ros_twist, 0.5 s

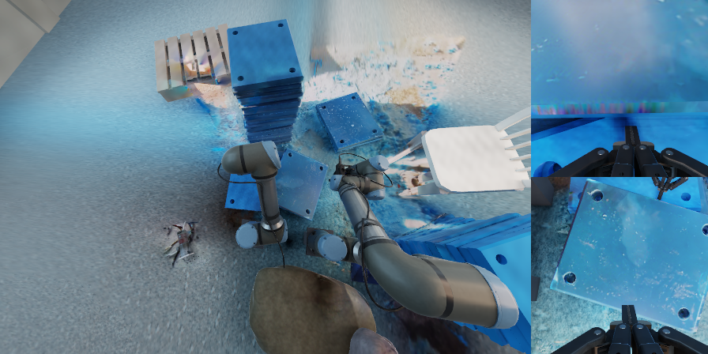R 377 -251 386, -2 37 -93, 100 4 0, 1. L 505 131 119, -9 -32 -94, -96 28 0, 0. Camera 75 74 1317, 29 9 -95, 12 -99 -6

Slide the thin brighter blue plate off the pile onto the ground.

right_twist: {linear: {x: 0.000, y: 0.000, z: 0.000}, angular: {x: 0.00, y: 0.00, z: 0.00}}
right_gripper: {position: 0.000}
left_twist: {linear: {x: 0.051, y: -0.014, z: 0.000}, angular: {x: 0.09, y: -0.03, z: 0.01}}
left_gripper: {position: 0.000}
